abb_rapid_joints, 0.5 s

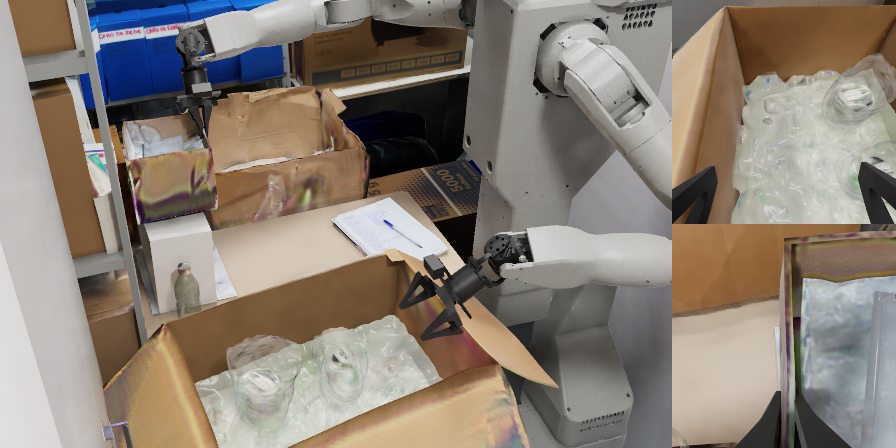R joints -76 -45 75 63 -24 -13 80, 737 -235 405, -1 57 -82, 100 2 1, 7. L joints -37 39 17 -131 52 34 -22, 436 405 301, 86 8 -50, 9 -100 1, 89. Camera 905 1509 1391, -22 -78 -59, -96 27 0
T_ROB_R: MoveAbsJ [-75.7,-44.7,74.6,63.0,-23.8,-12.8,80.5], vmax, fine, tool0;
T_ROB_R: g_MoveTo 6.9;
T_ROB_L: MoveAbsJ [-36.6,38.5,17.3,-131.3,52.5,33.7,-22.4], vmax, fine, tool0;
T_ROB_L: g_MoveTo 89.0;

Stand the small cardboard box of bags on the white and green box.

T_ROB_R: MoveAbsJ [-74.9,-43.8,74.9,61.6,-23.9,-11.9,80.0], vmax, fine, tool0;
T_ROB_R: g_MoveTo 0.0;
T_ROB_L: g_MoveTo 88.9;
